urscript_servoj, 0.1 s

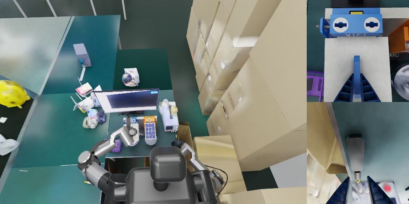R joints -11 -34 31 -106 -5 65 136, 407 -199 39, 54 -2 -84, 4 100 0, 30. L joints -47 57 -41 -119 43 84 28, 446 195 215, 51 1 -86, 2 -100 1, 10. Camera -94 36 1450, 55 -3 -83, -5 -100 0
servoj([-0.1977, -0.5871, 0.5457, -1.8477, -0.0812, 1.1415, 2.3775]) # right
rq_move(178) # right
servoj([-0.8140, 0.9948, -0.7106, -2.0796, 0.7424, 1.4704, 0.4800]) # left
rq_move(230) # left

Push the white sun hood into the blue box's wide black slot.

rq_move(180) # right
servoj([-0.8205, 0.9898, -0.7113, -2.0656, 0.7449, 1.4677, 0.4874]) # left
rq_move(255) # left
